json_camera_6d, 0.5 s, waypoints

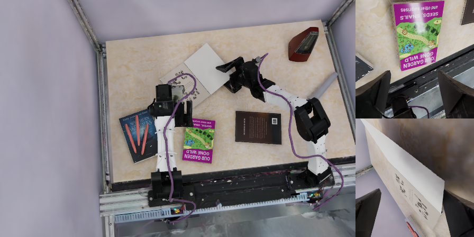R 209 -201 1418, -48 -42 77, 38 69 61, 89. L 19 21 1232, 38 5 92, 92 -1 -38, 72. Camera 1370, 0 -27 -96
{"right": {"position": [0.209, -0.201, 1.418], "rotation": [0.795, -0.582, 0.172, 0.376, 0.694, 0.614], "gripper": 0.089}, "left": {"position": [0.019, 0.021, 1.232], "rotation": [0.012, -0.999, 0.053, 0.924, -0.010, -0.383], "gripper": 0.072}}

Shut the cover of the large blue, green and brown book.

{"right": {"position": [0.126, -0.169, 1.322], "rotation": [0.806, -0.568, 0.168, 0.346, 0.682, 0.644], "gripper": 0.089}, "left": {"position": [0.019, 0.022, 1.232], "rotation": [0.012, -0.998, 0.055, 0.924, -0.010, -0.383], "gripper": 0.072}}
